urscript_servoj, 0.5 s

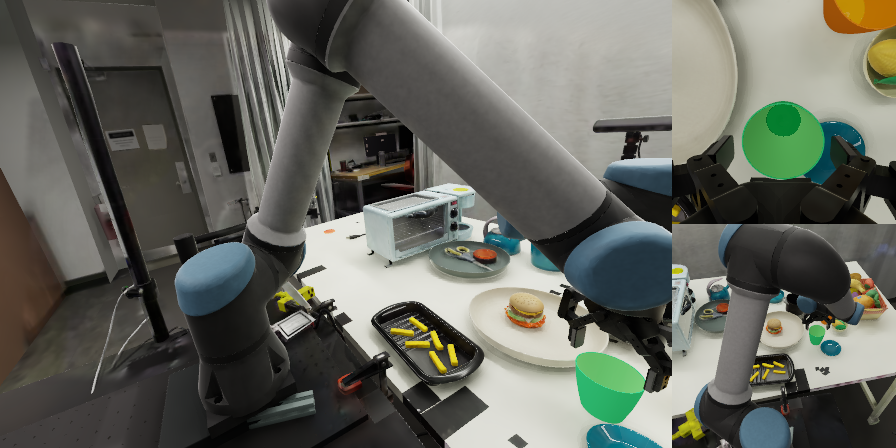R joints -226 -61 109 -138 -90 -36, 492 -314 95, 0 0 -100, -18 -98 0, 85. Camera 9 -432 478, 41 86 -30, 87 -47 -14
servoj([-3.9402, -1.0649, 1.9043, -2.4146, -1.5684, -0.6215])
rq_move(1)

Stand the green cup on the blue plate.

servoj([-3.9424, -1.0179, 1.9142, -2.4677, -1.5688, -0.6238])
